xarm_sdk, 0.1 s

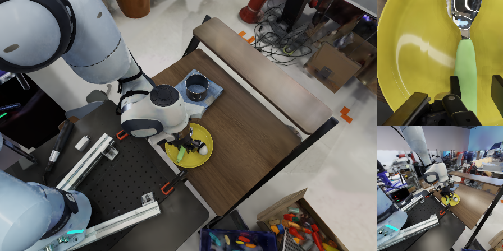R 418 -41 -2, 7 -12 -99, 49 -86 14, 33. Camera 245 -275 821, 27 33 -91, 77 -64 0
arm.set_servo_cartesian([418.3, -40.9, -2.3, 172.0, 0.1, 29.9])
arm.set_gripper_position(325)

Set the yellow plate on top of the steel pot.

arm.set_servo_cartesian([418.5, -38.7, 14.0, 171.3, 0.0, 28.7])
arm.set_gripper_position(330)
